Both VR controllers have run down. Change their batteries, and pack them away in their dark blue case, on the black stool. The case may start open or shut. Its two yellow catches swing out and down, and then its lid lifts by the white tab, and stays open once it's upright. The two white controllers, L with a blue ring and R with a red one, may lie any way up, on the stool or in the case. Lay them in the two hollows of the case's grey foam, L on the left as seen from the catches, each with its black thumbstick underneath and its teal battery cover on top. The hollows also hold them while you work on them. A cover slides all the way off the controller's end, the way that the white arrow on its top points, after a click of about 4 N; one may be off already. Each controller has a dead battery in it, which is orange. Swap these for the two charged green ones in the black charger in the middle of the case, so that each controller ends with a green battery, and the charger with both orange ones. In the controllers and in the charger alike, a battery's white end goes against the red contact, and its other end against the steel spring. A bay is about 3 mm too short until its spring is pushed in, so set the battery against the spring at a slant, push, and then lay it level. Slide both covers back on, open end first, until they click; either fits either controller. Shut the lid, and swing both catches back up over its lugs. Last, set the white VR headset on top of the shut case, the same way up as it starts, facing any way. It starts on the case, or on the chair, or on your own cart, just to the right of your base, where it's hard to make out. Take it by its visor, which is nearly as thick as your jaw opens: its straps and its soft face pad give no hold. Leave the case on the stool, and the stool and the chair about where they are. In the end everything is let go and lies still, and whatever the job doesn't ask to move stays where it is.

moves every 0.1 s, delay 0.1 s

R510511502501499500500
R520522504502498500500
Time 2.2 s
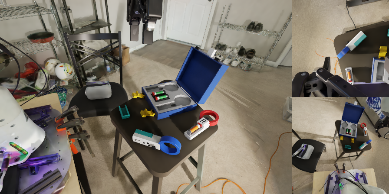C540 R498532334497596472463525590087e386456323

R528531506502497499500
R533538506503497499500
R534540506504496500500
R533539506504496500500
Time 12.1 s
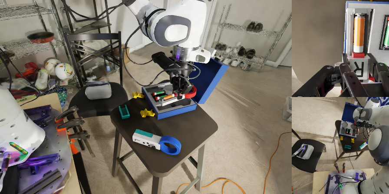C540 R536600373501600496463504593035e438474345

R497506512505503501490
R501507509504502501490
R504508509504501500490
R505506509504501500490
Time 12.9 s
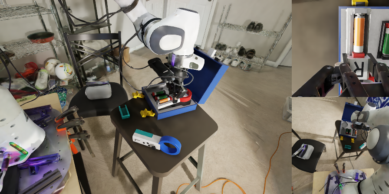C540 R534607374501600497464503593035e439476346

R506503510504501501490
R506502510504501501490
R507500510504501500490
R507498510504501500490
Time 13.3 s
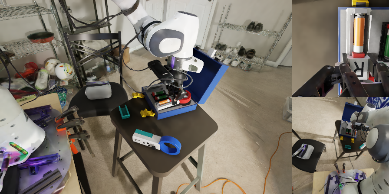C540 R534609374500600497464503593035e440477347

R507496510504501500490
R507495510504501500490
R506495510504501500490
R506495508503500500490
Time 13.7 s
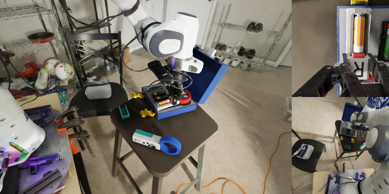C540 R534609375501600498465502594035e440477347

R506496505
R505497502
R503499500
hold
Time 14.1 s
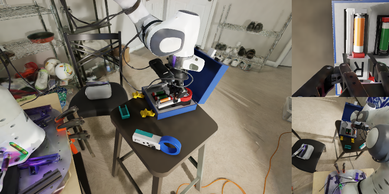C540 R536608376502600500466500594035e440477347

R499502499
R498502500
R498501500
hold
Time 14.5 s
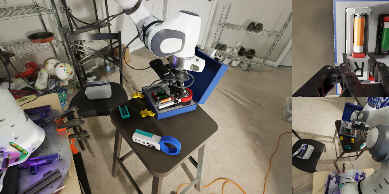C540 R536608376501600500465500594035e441477347

hold
hold
hold
hold
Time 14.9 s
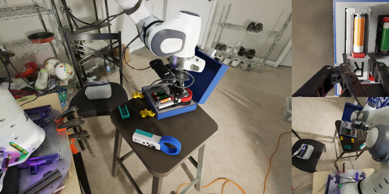C540 R536608376501600500465500594035e441478347

hold
R501501500
R503502501
R504504501
R504507501
R503508501
R502509500
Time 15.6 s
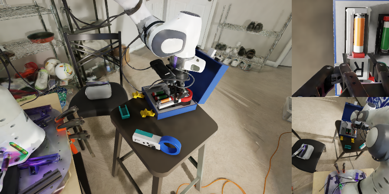C540 R536609377500600500465500594035e442478347

R501509500
R500508499
R500508500500500500490
R501508500
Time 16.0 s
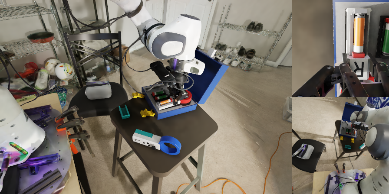C540 R535611376499600499465500594035e442479347

R502508500499500501490
R502508500499500502490
R502508500499500503490
R502508500498501504490
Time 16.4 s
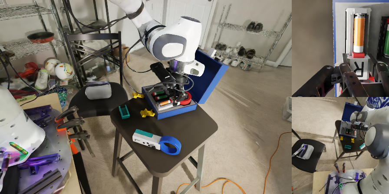C540 R535613376498600499465500594035e444480348

R502508500498501504490
R502509500498501504490
R502507500499501503490
R502505500
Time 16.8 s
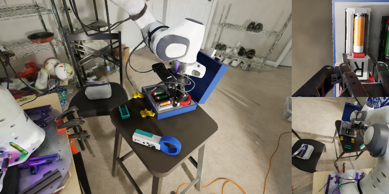C540 R535614376493600498465500594035e445482348

R502504500
R502503500
R502503500
R502503500
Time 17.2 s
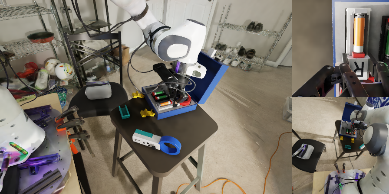C540 R536615376492600497465500594035e446483348

R502503500
R501502499
hold
hold
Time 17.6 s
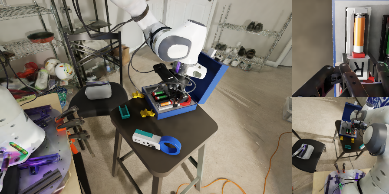C540 R536615376492600497465500594035e446483349

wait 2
R500501500499500500514
R500501500499500500512
R500501500499500500512
R500501500499500500506
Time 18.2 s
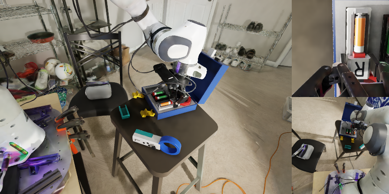C540 R536615376492600497465500594047e446483349

hold
hold
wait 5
R496491499
R494483498
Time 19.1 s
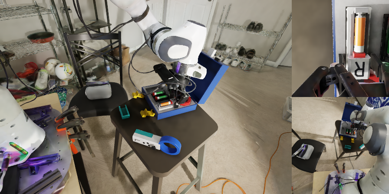C540 R536615377493600497465500594047e446483349

R489477496500500499500
R485471494
R479474492501500498500
R474479490501500497500
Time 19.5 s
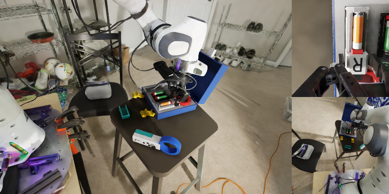C540 R536611377494600497465500594047e444481348

R473485489501500497500
R479490491501499496500
R482493492501499496475
R484494493502499496475
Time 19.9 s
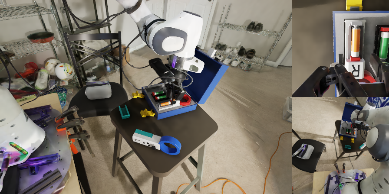C540 R531608375495600498465500594044e440477346

R484494493502499495478
R484494493502499495487
R484493494502499495500
R486493495502499496500
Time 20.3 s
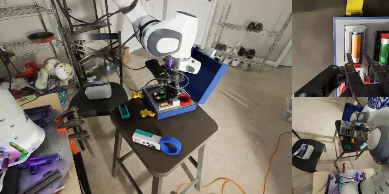C540 R529609374497600498465500594022e438475346

R489493496501499497500
R492493496501499497500
R494494497501499497500
R494494497501499497500
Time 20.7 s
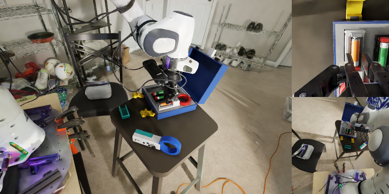C540 R527608374498600499465500594022e437474345

R494494497501499497500
R494495497
R495496497
R497497498
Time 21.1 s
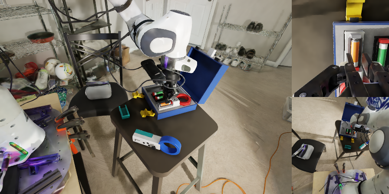C540 R526607373500600499465500594022e435472345

hold
hold
R502502499
R503502499
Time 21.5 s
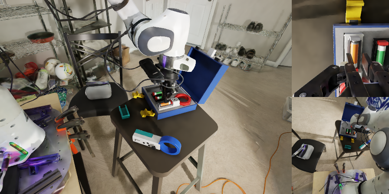C540 R525606373500600500465500594022e434471344

R503502499
R503502500
R503502500
R502502500
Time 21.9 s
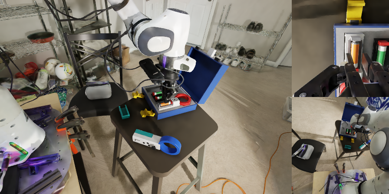C540 R525607372500600500464501593022e434472344

R502502501
R502502501
R502502501
R502501501
R502501501
R502500501
R502500501
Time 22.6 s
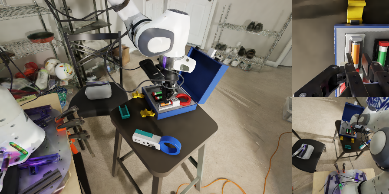C540 R526607373500600499464501593022e435472344

hold
hold
hold
hold
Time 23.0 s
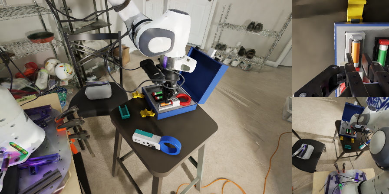C540 R526607373500600499464501593022e435472344

hold
R499504501
R499508501
R500510501
R501511501
R501510501
R501509501
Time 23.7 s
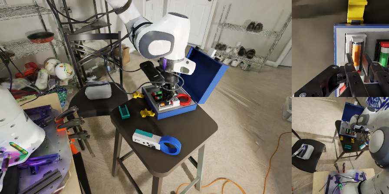C540 R526610373500600499464501593022e436473345

R501505502
R501503502
R501500502501501500478
R501500502501501500478
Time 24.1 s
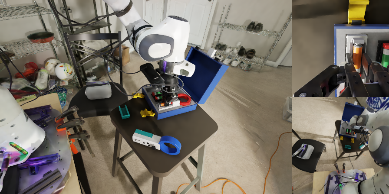C540 R526611373500600499464501593019e437474345

R501500502501501500481
R500500501501501500487
R500500501501501500487
R500500501501501500487
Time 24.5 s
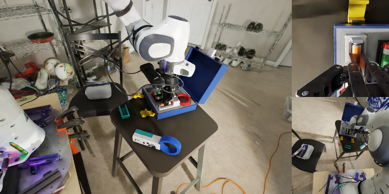C540 R526611373500600499464501593013e437474345

hold
hold
hold
hold
R498499500
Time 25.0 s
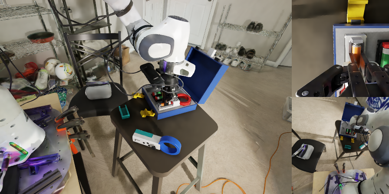C540 R526611373500600500465500594013e437474345

R496499499
R496494499
R496488499
R496481499
R496473499
R501470509
R505469519
R512476531
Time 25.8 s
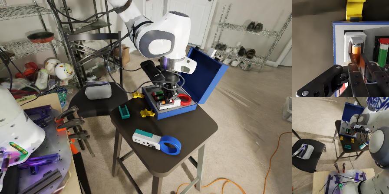C540 R527607374500600500465500594013e436473345

R518482542
R522488545
R528494551
R532499551
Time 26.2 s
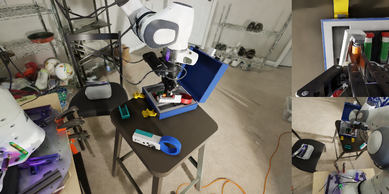C540 R528603383498600500464499593013e436474347

R533502545
R522513531
R512520518497502502490
R506520509497502503490
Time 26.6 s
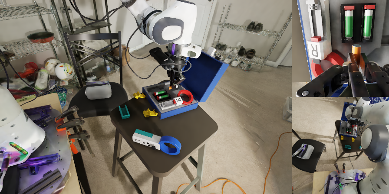C540 R537604395502600502463499593013e441480352

R502518504497502502490
R500514502497502502490
R499511502498502501490
R499509502
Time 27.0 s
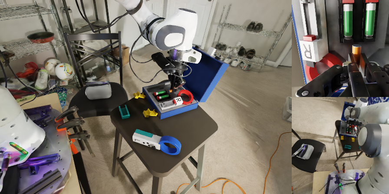C540 R538610396501600501463499593013e444483354

R498506502
R499505502
R499505502
R499506502
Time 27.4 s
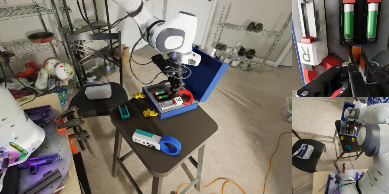C540 R538612396500600501463499593013e445485354

R499507502
R499505502
R499503502
R499503502
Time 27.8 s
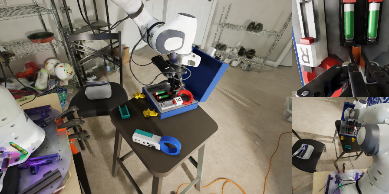C540 R538613396500600501463499593013e445485354

R499503502
R499503502
R498503501
R498503500
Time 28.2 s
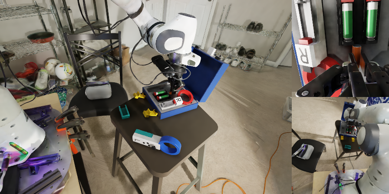C540 R538613396500600501465499594013e445485354

R498503500
R498503500
R499503500
R499503500
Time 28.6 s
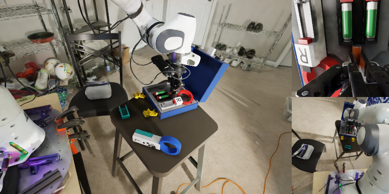C540 R538613396501600500465500594013e445485355

R499503500
R499501500
R500498500
R502498502499498501490
R503498503499497501490
R504498503499496501490
R505497502499496501490
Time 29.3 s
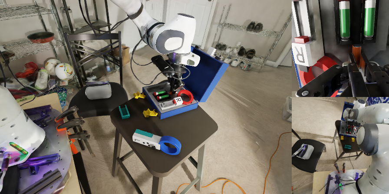C540 R539614398501600500464500593013e446486355

R503498499499496501490
R502499498499497502490
R500499496499497502490
R500499496499497502490
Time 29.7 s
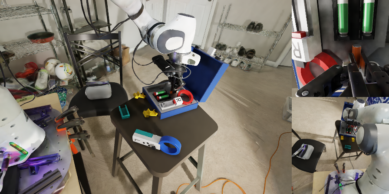C540 R539614399501600500463500593013e446487355

R500499496499497502490
R500499496499497502490
R500499496499497502490
R500499496499497502490
R500499496
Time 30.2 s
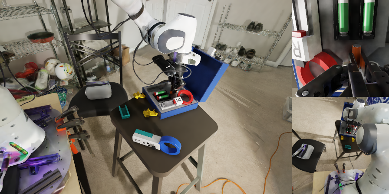C540 R540614399501600500462501593013e447487355

R499499496
R499499496
R499500496
R499500497
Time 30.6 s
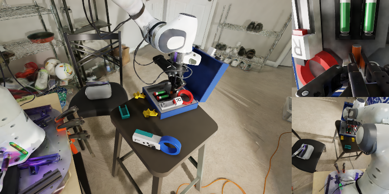C540 R540613399500600499460501592013e447487355

R499500497
R499500498
R499500498
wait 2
R499499499
R499499499
R499499499500501500514
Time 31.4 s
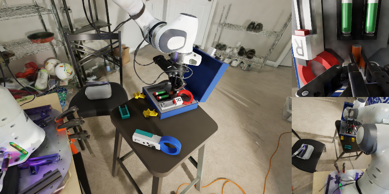C540 R540613398500600499461501592013e447488355

R499499499500501500508
R499499499500501500508
R500498501
R500496504
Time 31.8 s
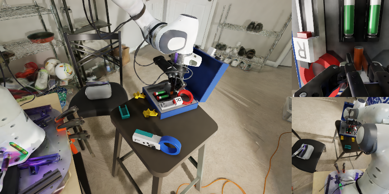C540 R540614397499600499461501592021e447488355

R499496504
R499496504
R499496504
R500496504
R500496503
R500484501
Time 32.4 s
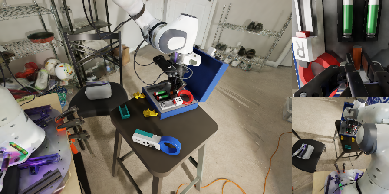C540 R539613398499600499461501592021e447487355

R500472500
R499466492503501501500
R497464483506501504500
R496476468512500507500
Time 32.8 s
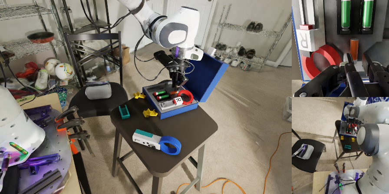C540 R541605398501600501462499592021e445484352

R496487457517499509500
R496497460516499509500
R496501461516498509527
R494501470516498508527
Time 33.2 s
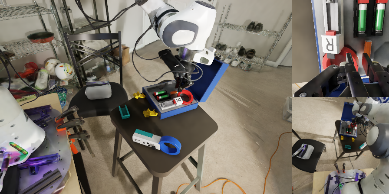C540 R542602384494599515464484592024e445481344

R494500477515497507524
R495499484512497506515
R496500488511498505506
R496502491510498505500
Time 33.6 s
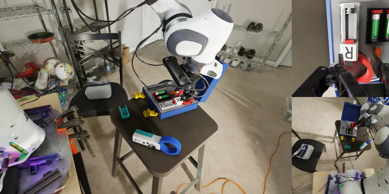C540 R541602376488596526464472589048e447481337

R497504493510498504500
R499505494509498503500
R499508498507498502500
R499511502505498502500
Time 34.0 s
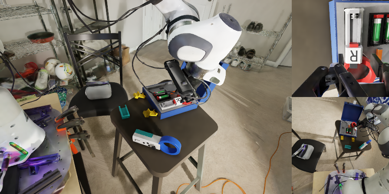C540 R541602373486594531465466587048e448481335

R498512506504498502500
R499513508504499502500
R500511506504499501500
R502508504504499500500
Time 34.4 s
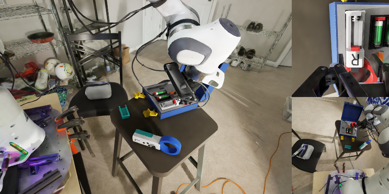C540 R539605374484594532465465587048e449482334

R503506503504499500500
R504504503503499500500
R504504503503499500500
R504504503503499500500
R504504502503499500500
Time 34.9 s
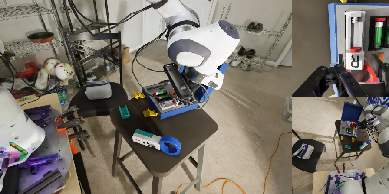C540 R539606374484593532465464586048e449482334

R505503501
R505502501
R504500501
R502500502
